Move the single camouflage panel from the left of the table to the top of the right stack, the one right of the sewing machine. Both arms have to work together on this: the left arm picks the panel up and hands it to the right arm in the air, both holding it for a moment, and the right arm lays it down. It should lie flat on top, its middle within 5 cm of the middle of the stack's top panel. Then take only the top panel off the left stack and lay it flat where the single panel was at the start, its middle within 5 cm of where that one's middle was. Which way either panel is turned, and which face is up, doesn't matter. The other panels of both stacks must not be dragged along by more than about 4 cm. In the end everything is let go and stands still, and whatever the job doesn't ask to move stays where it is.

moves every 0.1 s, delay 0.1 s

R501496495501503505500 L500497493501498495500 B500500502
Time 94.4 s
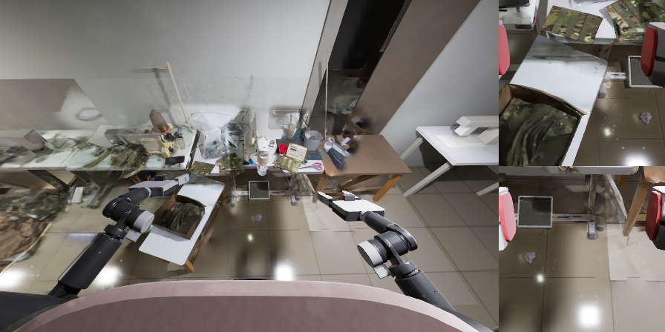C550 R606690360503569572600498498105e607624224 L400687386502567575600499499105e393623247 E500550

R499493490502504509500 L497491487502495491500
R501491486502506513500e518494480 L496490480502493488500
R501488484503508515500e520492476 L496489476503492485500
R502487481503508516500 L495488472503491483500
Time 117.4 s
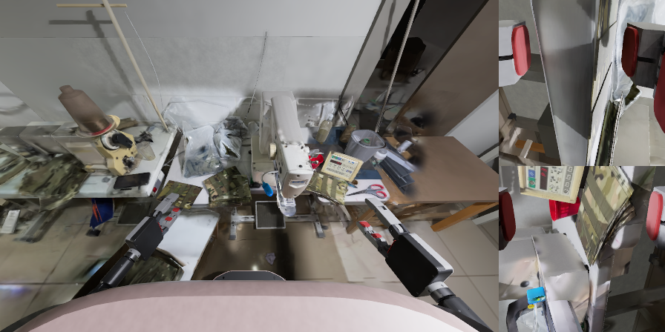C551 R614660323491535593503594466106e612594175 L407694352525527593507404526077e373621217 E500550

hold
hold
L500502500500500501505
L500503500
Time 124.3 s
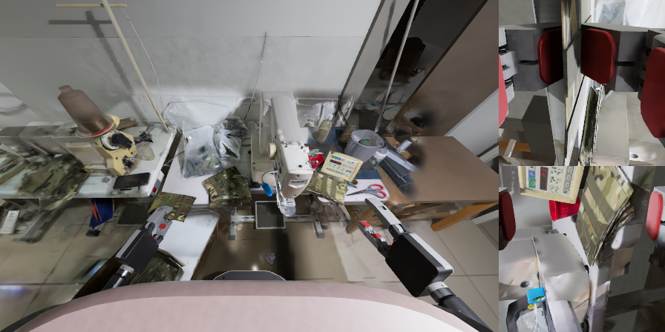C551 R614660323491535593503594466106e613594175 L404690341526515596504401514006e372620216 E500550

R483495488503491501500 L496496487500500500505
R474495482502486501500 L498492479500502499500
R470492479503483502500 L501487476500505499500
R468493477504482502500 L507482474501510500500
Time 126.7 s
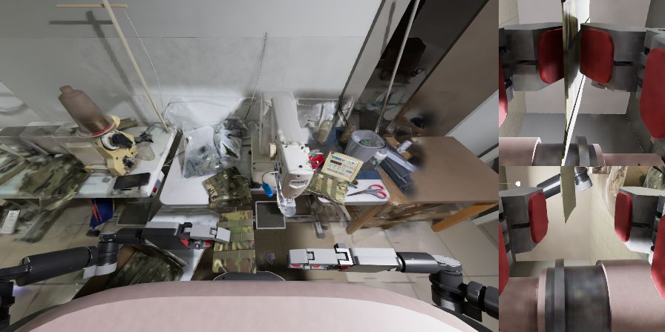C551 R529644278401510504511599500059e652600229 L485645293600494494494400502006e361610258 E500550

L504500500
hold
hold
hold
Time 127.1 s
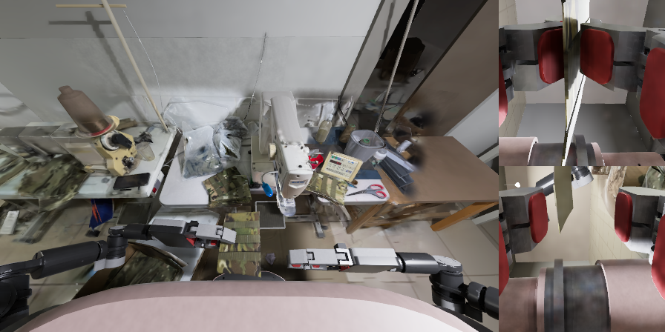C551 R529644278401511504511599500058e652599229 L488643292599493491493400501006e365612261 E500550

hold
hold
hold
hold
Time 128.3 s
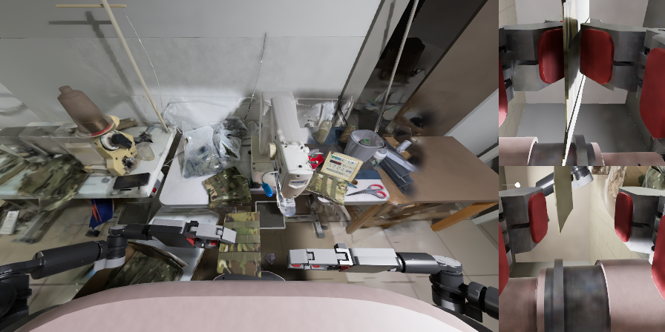C551 R529644278401511504511599500059e652599229 L488643292599493491493400501006e365612261 E500550

hold
hold
hold
hold
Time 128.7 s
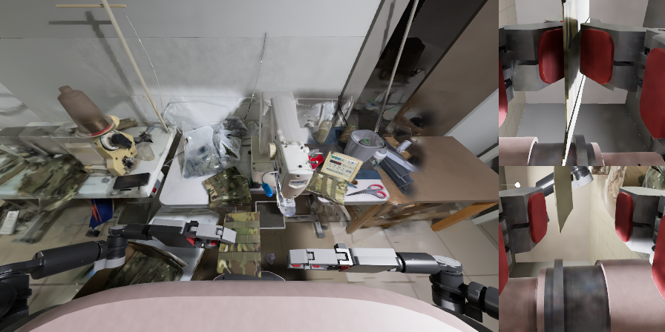C551 R529644278401511504511599500060e652599229 L488643292599493491493400501006e365612261 E500550

hold
hold
hold
hold
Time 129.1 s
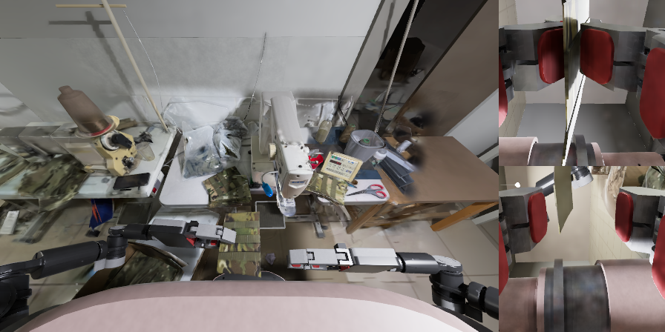C551 R529644278401511504511599500059e652599229 L488643292599493491493400501006e365612261 E500550

hold
hold
hold
hold
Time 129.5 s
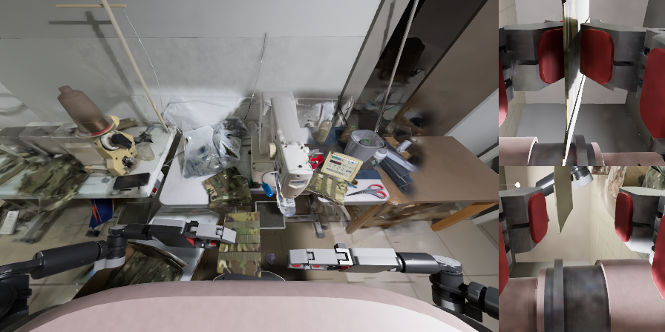C551 R529644278401511504511599500060e652599229 L488643292599493491493400501006e365612261 E500550

hold
hold
hold
hold
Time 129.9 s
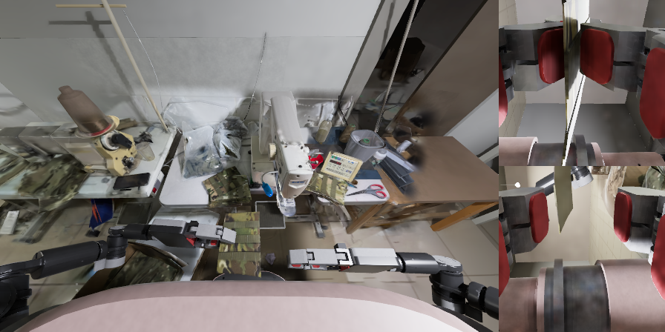C551 R529644278401511504511599500058e652599229 L488643292599493491493400501006e365612261 E500550

hold
hold
hold
hold
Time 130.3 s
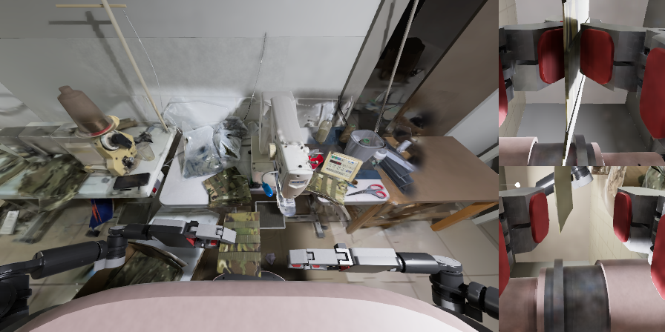C551 R529644278401511504511599500059e652599229 L488643292599493491493400501006e365612261 E500550

hold
hold
hold
hold
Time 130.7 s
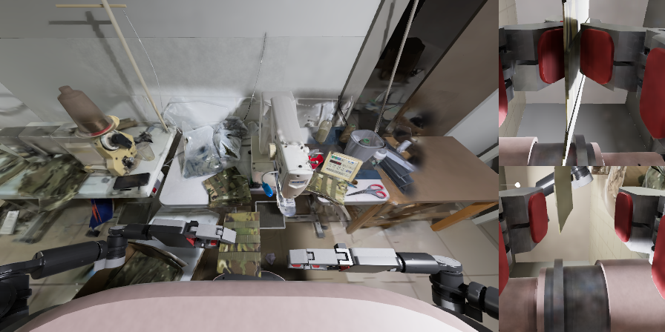C551 R529644278401511504511599500059e652599229 L488643292599493491493400501006e365612261 E500550

hold
hold
hold
hold
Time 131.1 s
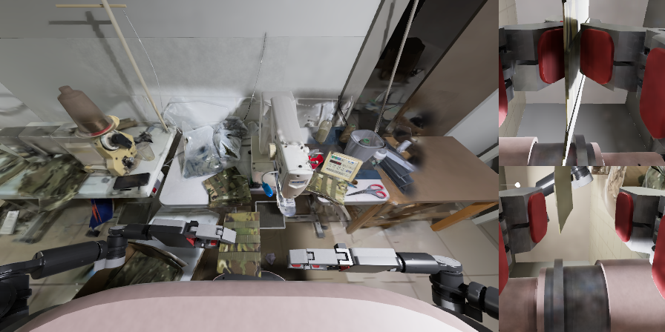C551 R529644278401511504511599500060e652599229 L488644292599493491493400501006e365612261 E500550

hold
hold
hold
hold
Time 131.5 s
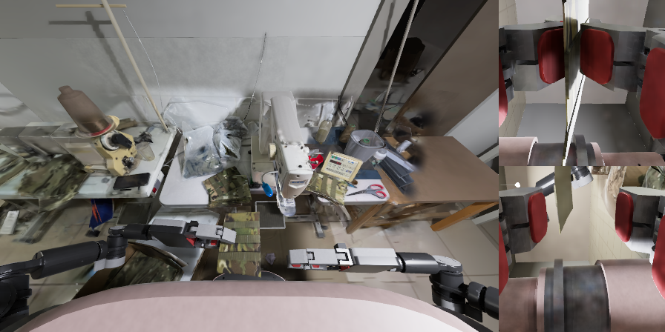C551 R529644278401511504511599500059e652599229 L488644292599493491493400501006e365612261 E500550

hold
hold
hold
hold
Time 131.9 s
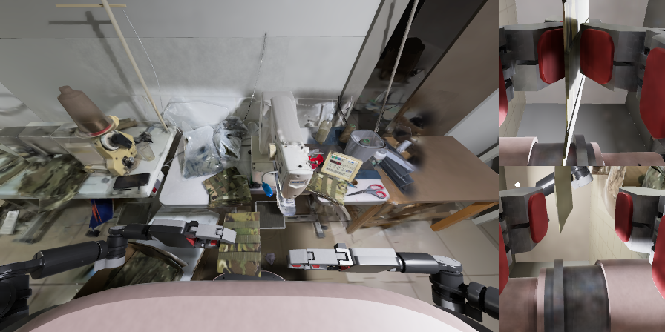C551 R529644278401511504511599500058e652599229 L488644292599493491493400501006e365612261 E500550

hold
hold
R490497499500498500500
R481495497500496500500
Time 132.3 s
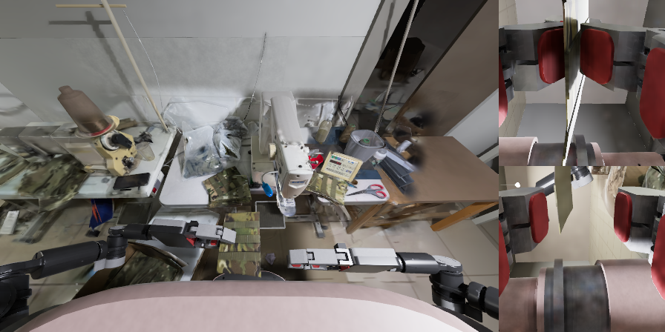C551 R528644278401511504511599500058e652600229 L488644292599493491493400501006e365612261 E500550

R474492496501494501500
R471491496501494501500
R470491497500495500494
R471492497500496500500
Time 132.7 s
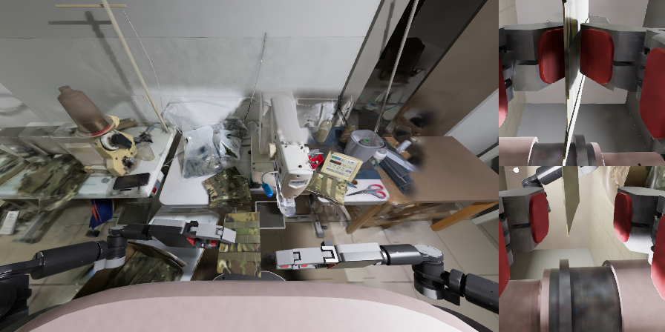C551 R518642277401511496511599501053e649603235 L488644292599493491493400501006e365612261 E500550

R474495498
R477498499
R478499498500499500493
R479499498
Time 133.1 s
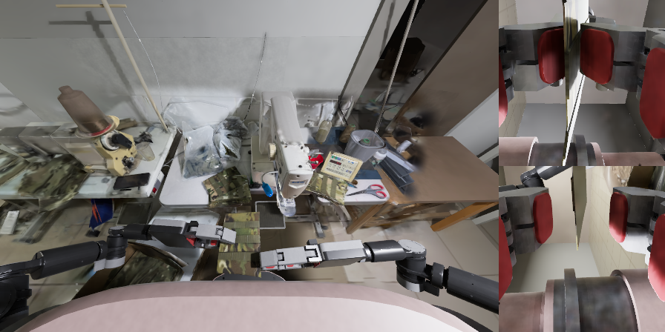C551 R507641276401511493511599501045e645607240 L488644292599493491493400501006e365612261 E500550

R485499499501500501494
R491499499501500501487
R496499500500500500491
R499500500500500500491
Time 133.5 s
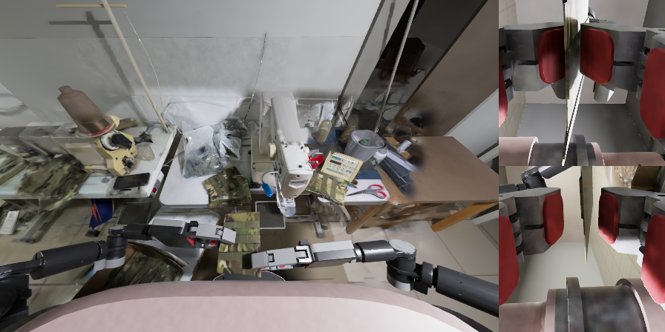C551 R501640276401510493510599501029e643610241 L488644292599493491493400501006e365612261 E500550

R500501500500500500493
R500500500500500500494
hold
R500500501500500500495
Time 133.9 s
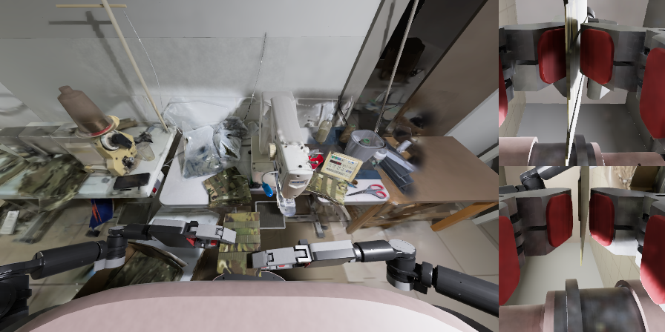C551 R501640276401511493511599501017e643610241 L488644292599493491493400501006e365612261 E500550

R500500500500500500495
hold
hold
hold
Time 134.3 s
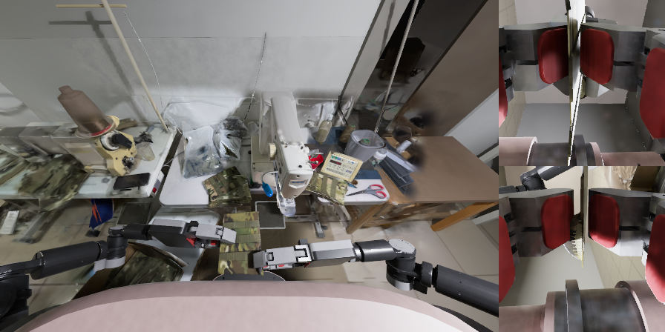C551 R501640276401511494510599501011e643610241 L488643292599493491493400501006e365612261 E500550

hold
hold
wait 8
L500500501500500500514
L499500500500500500514
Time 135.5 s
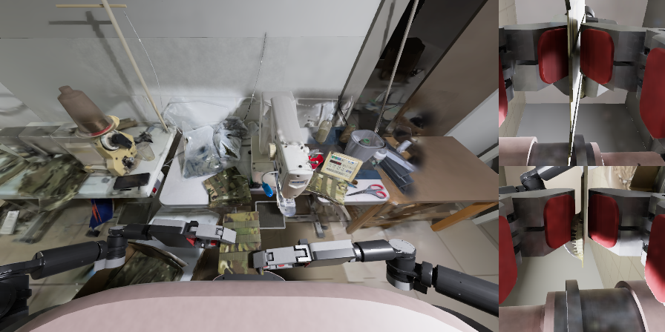C551 R501640276401511494510599501011e643610241 L488643292599493491493400501011e365612261 E500550

L499500500500500500519
L499500500500500500518e505506495
L496500500500500500518e505506494
L492500502500500499512
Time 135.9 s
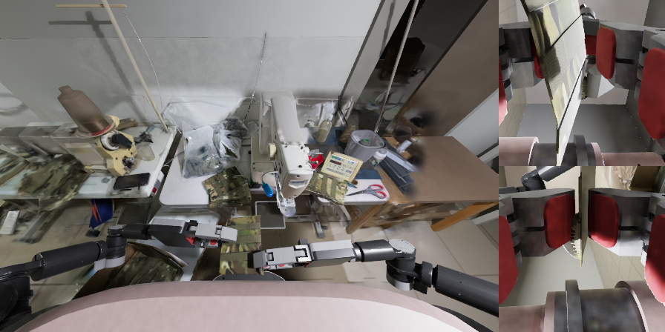C551 R501640276401511494510599501011e643610241 L487644293599494491494400501041e365612260 E500550

L484501502500500500508
R502500500502500500500 L478502503500500500508
R505499500505500500500 L486502502
R506499500506499500500 L497501501500500500506
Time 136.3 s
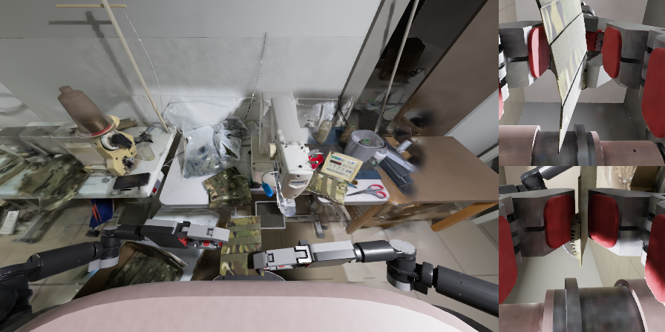C551 R501640276401511493510599502011e643610241 L481645292599493491493400502047e365612259 E500550

R504500500503499500500
hold
hold
L500500501501500500506
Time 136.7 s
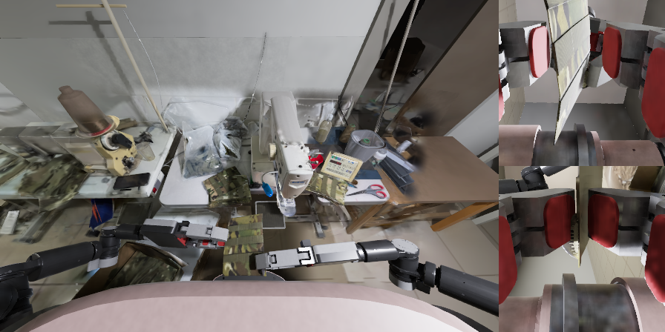C551 R503639275401511493510599507011e643609240 L480645293599493491493400502047e365612260 E500550

L500500500
hold
hold
L500500500500500500505
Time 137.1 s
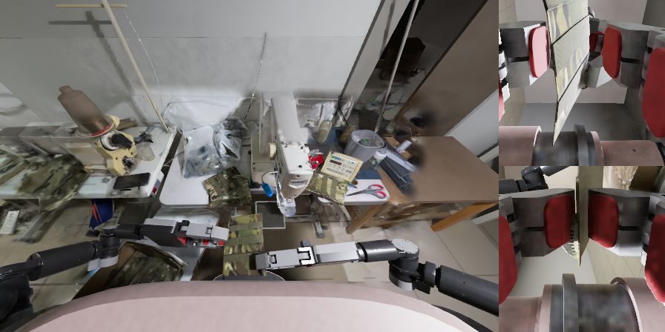C551 R503639275401511493510599507011e643609240 L480644293599493491493400501047e365612260 E500550

hold
hold
hold
hold
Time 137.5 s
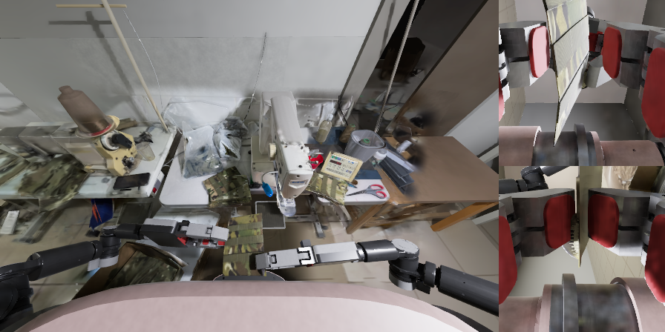C551 R503639275401511493510599507011e644609240 L480644293599493491493400501049e365612260 E500550

hold
R514501501501502500500 L486499502
R528502502503504500500 L473498504500499500500
R539504502504506499500 L466498509500495501500
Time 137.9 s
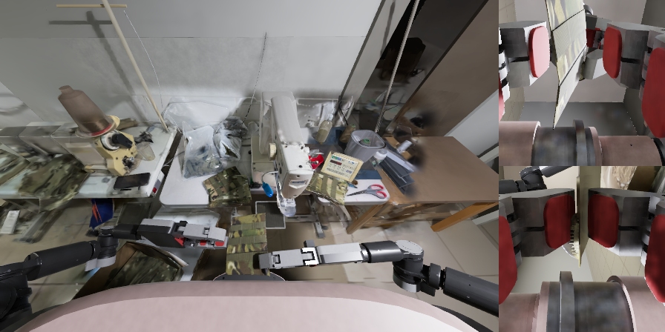C551 R507640276401511495510599509011e645607237 L477644293599493491493400502049e363611259 E500550

R548505503504507499500 L462498513500492502500
R553506503504507500500 L463498518501487503500
R555506503504508500500 L465497522501484503500
R556507504504509499500 L467497523501482503500
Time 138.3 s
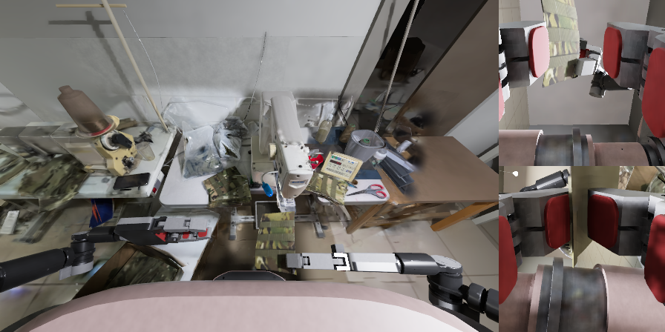C551 R528641277401511506511598516011e652599225 L461642301600495506495400499049e353606250 E500550

R556507504504510499500e507478472 L470498525501480504500
R556507505504513498500e502480468 L470498525500480504500
R556507505504515498500 L470497524501480503500
R556506505504517498500 L471497525501480503500
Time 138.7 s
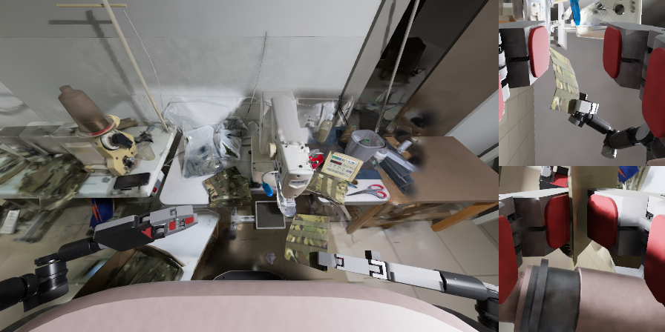C551 R552643280403511523516596521011e653591212 L448641313594500535502400496048e345601231 E500550

R555505507504518498500 L471497526500480503505
R550506512504518498500 L474498527501480504500
R545507518504519498500 L478500528501480505500
R536508528504519497500e471512473 L483503530501480506496
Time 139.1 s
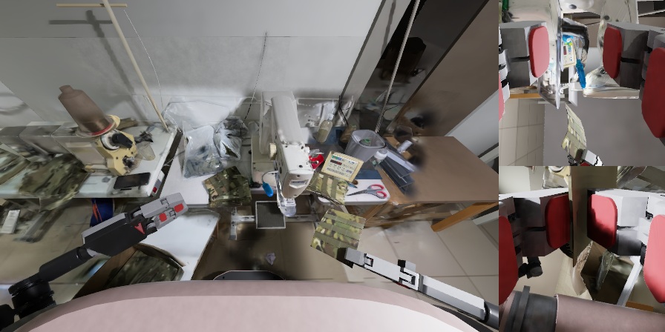C551 R572645283411511545523595522011e648588199 L438640323581504558508400496048e347600214 E500550

R528509536504519496500e467517476 L486505532502481506500
R520509544505519495500 L489506533501481507508
R516509550505519495500 L492506534501481507500
R514508551505519495500 L493506534502481507496
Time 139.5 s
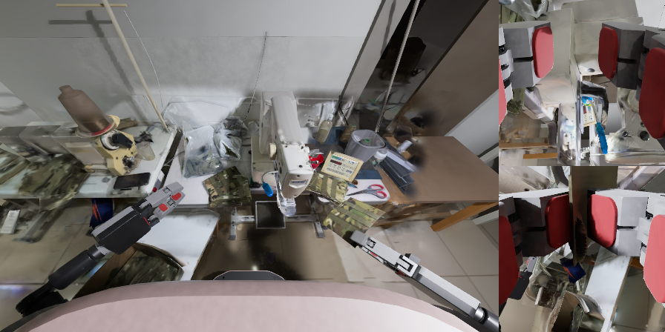C551 R586649301432513572537591519011e634595189 L431643339557511582521402499040e365608200 E500550

R513508550505519495500 L493506535501481507500
R508511547504519497500 L493506533501481505509
R502510547504519499500 L493505532502482506500
R494511542502519500500 L494504527501486505500
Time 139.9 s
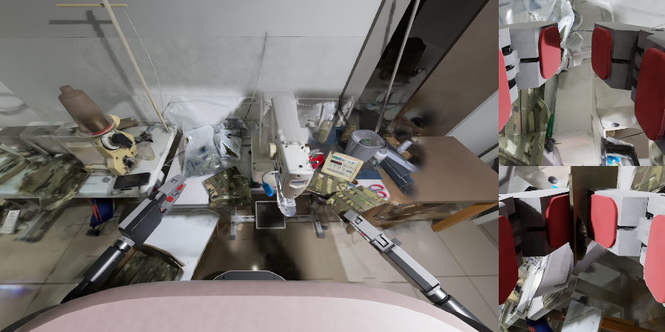C551 R591655322456512589548587512011e616605187 L428647353531515594532406504032e395617197 E500550

R489512539501519502500 L495502523501488503500
R484513539500519504500 L498502513500493502500
R481514538500519504500 L499500503
R481515536500519505500 L500499500500500500506
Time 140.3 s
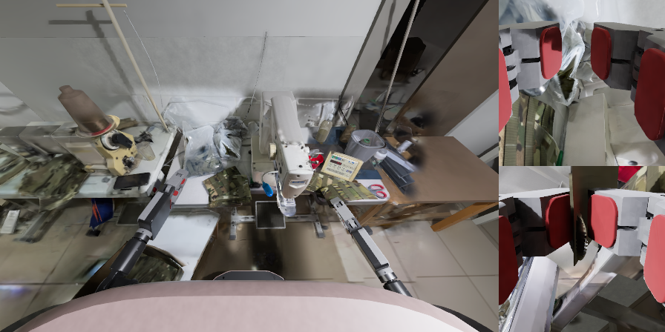C551 R586661338482510598548588499011e588613193 L427648360517515597536407508032e417618201 E500550

R481516535500518507500
R486516528500514510500e469502532
R489517522500511513500e493508522 L499501500500500500507
R490518514501506515500 L500501500
